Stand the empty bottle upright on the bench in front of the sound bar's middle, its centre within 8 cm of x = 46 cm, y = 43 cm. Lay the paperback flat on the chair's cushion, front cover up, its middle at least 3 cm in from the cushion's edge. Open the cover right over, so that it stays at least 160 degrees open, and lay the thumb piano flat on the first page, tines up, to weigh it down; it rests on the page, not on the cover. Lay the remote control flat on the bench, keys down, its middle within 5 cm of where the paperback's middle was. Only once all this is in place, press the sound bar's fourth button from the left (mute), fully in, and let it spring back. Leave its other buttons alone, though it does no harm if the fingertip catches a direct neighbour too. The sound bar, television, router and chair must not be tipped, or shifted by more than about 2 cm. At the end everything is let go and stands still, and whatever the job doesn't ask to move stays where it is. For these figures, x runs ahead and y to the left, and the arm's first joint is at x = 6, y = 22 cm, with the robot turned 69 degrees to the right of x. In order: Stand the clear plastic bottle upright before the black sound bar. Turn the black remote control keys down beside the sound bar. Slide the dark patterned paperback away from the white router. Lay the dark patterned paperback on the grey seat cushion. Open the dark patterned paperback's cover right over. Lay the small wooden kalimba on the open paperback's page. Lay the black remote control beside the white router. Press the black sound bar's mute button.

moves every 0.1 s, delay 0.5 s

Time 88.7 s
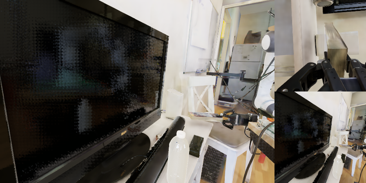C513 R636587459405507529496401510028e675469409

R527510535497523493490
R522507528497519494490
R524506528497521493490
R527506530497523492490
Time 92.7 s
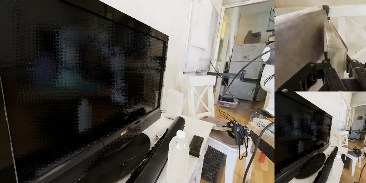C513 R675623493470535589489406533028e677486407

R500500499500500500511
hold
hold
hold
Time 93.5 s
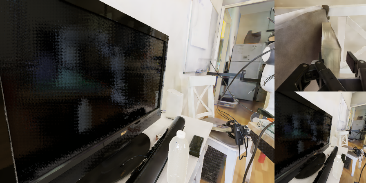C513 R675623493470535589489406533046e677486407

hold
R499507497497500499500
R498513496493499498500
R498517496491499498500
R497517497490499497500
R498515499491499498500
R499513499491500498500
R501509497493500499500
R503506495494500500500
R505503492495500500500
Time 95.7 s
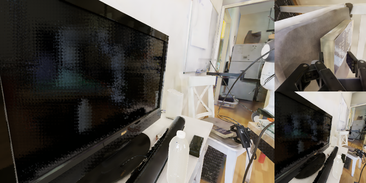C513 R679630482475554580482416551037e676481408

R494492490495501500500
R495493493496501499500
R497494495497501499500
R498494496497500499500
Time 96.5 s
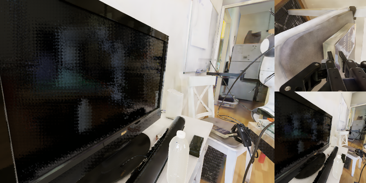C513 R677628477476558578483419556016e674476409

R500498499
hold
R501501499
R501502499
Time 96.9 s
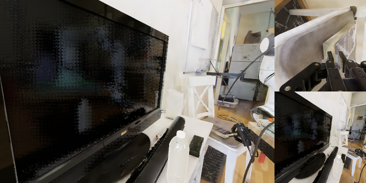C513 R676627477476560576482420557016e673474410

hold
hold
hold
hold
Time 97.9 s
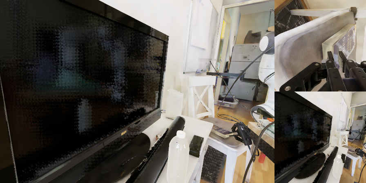C513 R676627476477561576481421558016e673473410

R503510510509500502500
R504510510509500502500
R505511511509500502500
R506511511510500502500
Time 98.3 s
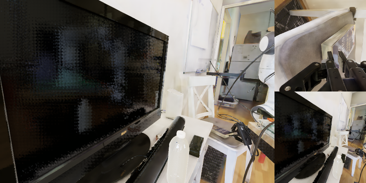C513 R676627477476559577483419556016e673475410

R505510511510500502500
R504508509508500501500
R503507507506500500500
R503504506504499499500
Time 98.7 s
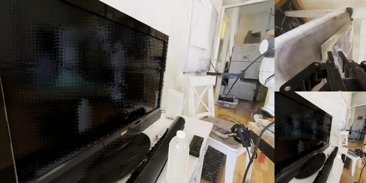C513 R676629478474554580485416552016e674479409

R502502506504499499500
R502501505504499499500
R502501504504499499500
R502502503503499499500
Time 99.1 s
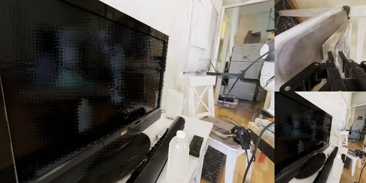C513 R676631479474550583487413548016e675482409

R501502502
hold
R498500501
R498499501
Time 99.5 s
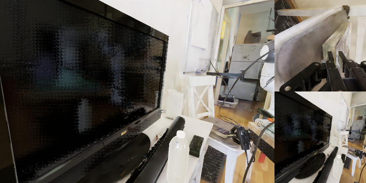C513 R677631480474549583486413547016e675483408

R498499500
hold
hold
R499499502
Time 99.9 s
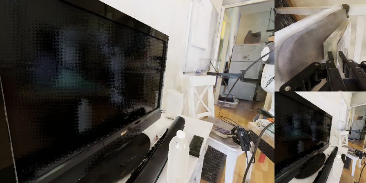C513 R677631481474547584486412545016e676485408

R498499504
R497499507
R496499508
R496500508
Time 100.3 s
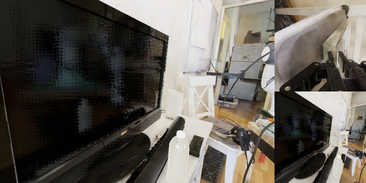C513 R677631481474547584486412545016e676485408

R496500507
R496500507
R497499507
R497499507
R497498507
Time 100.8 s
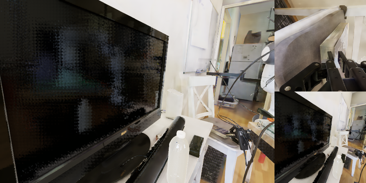C513 R676630483473546585486411543016e676485408

R497497506497501500500
R497496506497501500500
R497495506497501500500
R497494506497501500500
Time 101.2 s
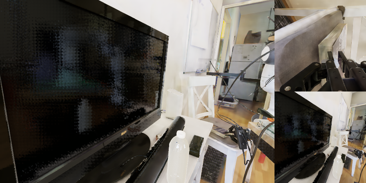C513 R675630484473545585486411543016e676485408

R497493507497501499500
R497492507497501499500
R497492506497501499500
R497492506497501500500
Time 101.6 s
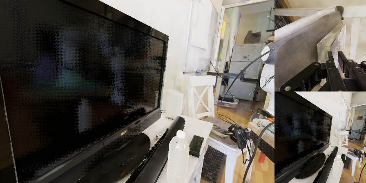C513 R674629486473544586486410542016e676485408

R498494502497501500500
R499495499497501500500
R501496494496501499500
R503497490496501499500
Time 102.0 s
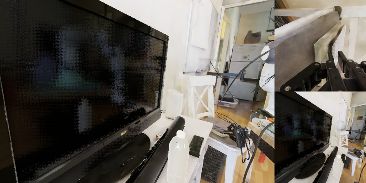C513 R674627488473543586487410541016e676484408

R503500489496501500500
R504502488496501499500
R504502489497501499500
R504504490497501499500
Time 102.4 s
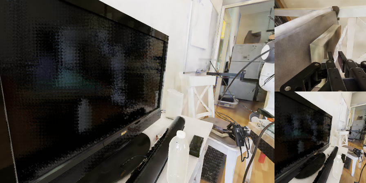C513 R674627488473543586487410541016e676484408

R504506490
R504508490
R503507491
R503505493
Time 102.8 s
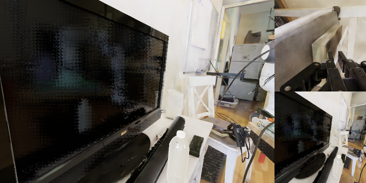C513 R674627487473544586487410542016e676484408

R503503495
R503502497
R503501497
R501501498
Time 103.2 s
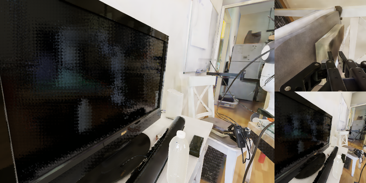C513 R674629485473545585487410543016e676484408

hold
R499501499
R498500499
hold
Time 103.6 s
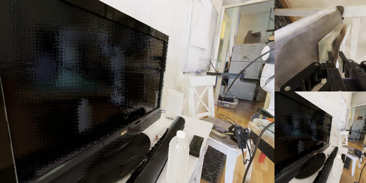C513 R675629485474545585486411543016e676485408

hold
hold
hold
hold
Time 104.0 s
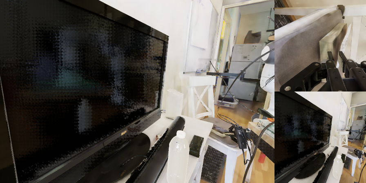C513 R675630484474545585486411543016e676485408

hold
hold
hold
R499496502499501503506
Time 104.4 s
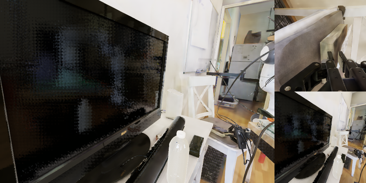C513 R675630484474546585486411543017e675484408

R498494504498502505506
R497492506498503507509
R495491507498503507505
R493493508498502506500
R492495508499501504500
R492497509499501503500
R493499510
R493499511
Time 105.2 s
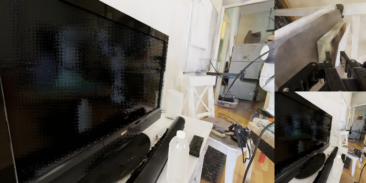C513 R675628486474546585491411545027e675483408

R494499514501500501500
R494500517502500501500
R494500518503500502500
R494500520504501502500
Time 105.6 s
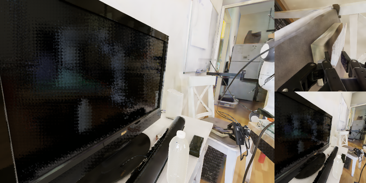C513 R673626488474546585494411546027e675482409

R494501520506501503500
R494499521506501501505
R495497521507501500505
R497493521507500498512
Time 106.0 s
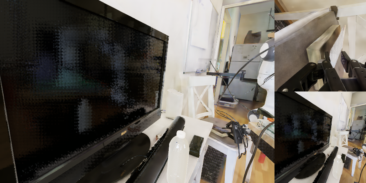C513 R672625490473545585494411545027e674482409

R498489521507500495509
R502483522505501494520
R505478523503503494514
R509473524501505495528
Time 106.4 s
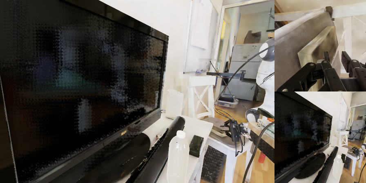C513 R670623494473542587496410542032e673482409

R512471524498506496519e507477499
R519475524496508497528e510480498
R528479524496509498520
R539489523496511498515
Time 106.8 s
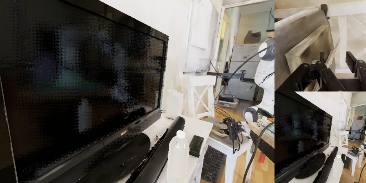C513 R671619499476540589493408539053e672480410

R546498523496512498506
R537504519497510499500
R535513518498509500500e516527493
R533519517498508500500e516535492
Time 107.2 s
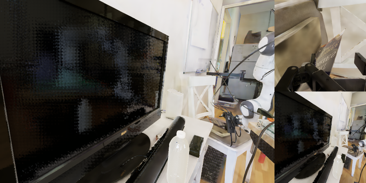C513 R676611507485544588494410544082e672475410

R531523516498507501500
R529525514499506500500
R524525513500504500500
R520524512500503500500
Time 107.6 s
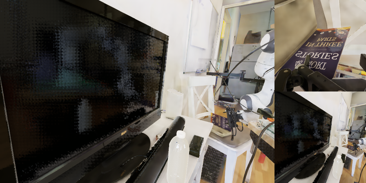C513 R686610511494549587496413549087e674475409

R516521511
R513519509e509534491
R512518508e509532490
R512517507
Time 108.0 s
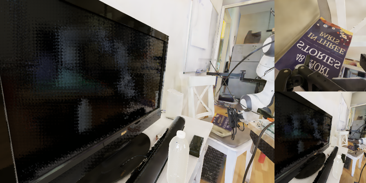C513 R692613513498551586498414551087e676479408

R514516507
R513516506
R510514506
R508511506
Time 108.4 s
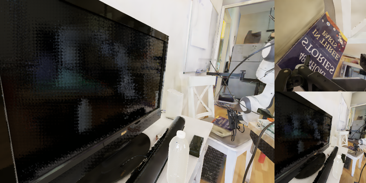C513 R694617514499552586499414552087e677485408

R507509505
R507507505
R506506504
R507505505
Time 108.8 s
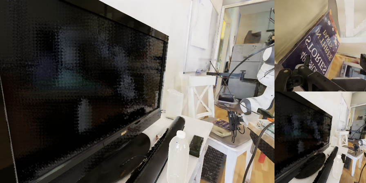C513 R696620515499551586499414551087e678489407

R506503504
R505502504
R503501502
hold
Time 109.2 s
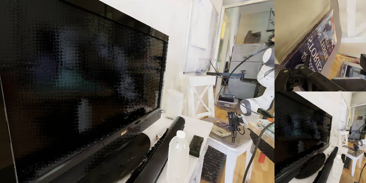C513 R697622515499551586499414551087e678492406

hold
hold
hold
hold
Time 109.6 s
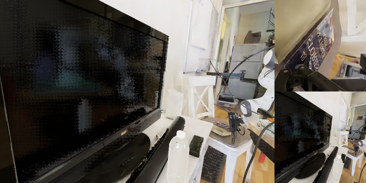C513 R698622516499550586500414550087e678494405

hold
hold
hold
hold
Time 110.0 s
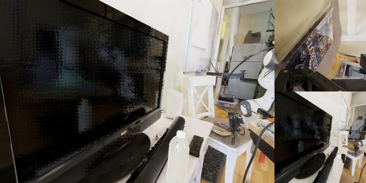C513 R698622516500550586500414550087e678494405

hold
R492482495
R486465492
R475460484499494495500
R468459476499489492500
R472464476500488491500
R469469472500485489500
R465472469500482487500e502449501
R472477475501485490500e502459500
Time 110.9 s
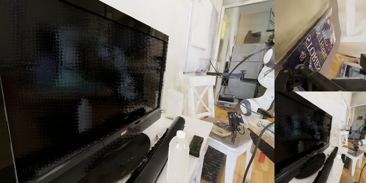C513 R694618515498552585496415552087e679487406

R469476475501484489500
R467475474501482488500
R473477479502486490500
R470475478501484490500
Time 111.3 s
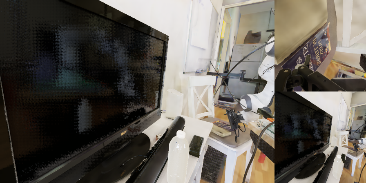C513 R687614509492555583482417553087e679477408

R467473476501482489500
R473475479501485490500
R472471477501485491500
R470468475500484491500
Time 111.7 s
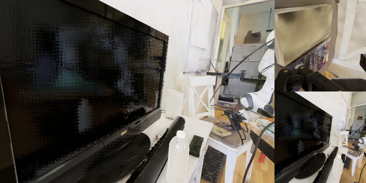C513 R678612503485558580465421550087e678470408

R471467475500484491500
R463460470498481490500
R456453465496478489500
R450447460495476489500
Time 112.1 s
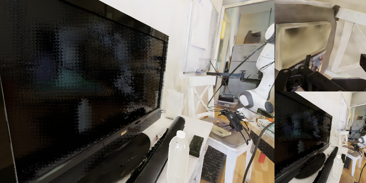C513 R669609497478561576451426545087e675463408

R446443458494475489500
R444441456494475489500
R444441455494475489500
R445443454494475489500
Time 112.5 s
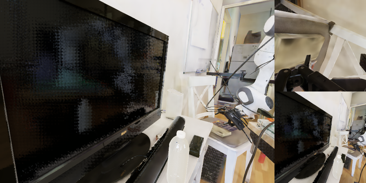C513 R656601489469566569435432535087e669451408

R445445453494475490500
R451454456495478491500
R456461459496480492500
R463469462496483494500
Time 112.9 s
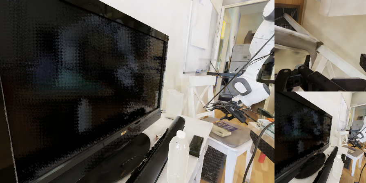C513 R640588479461574554421443521087e661437404

R464476463497483494500
R464481464497483494500e476476481
R467484466498484494500e476479482
R464486466498484494500
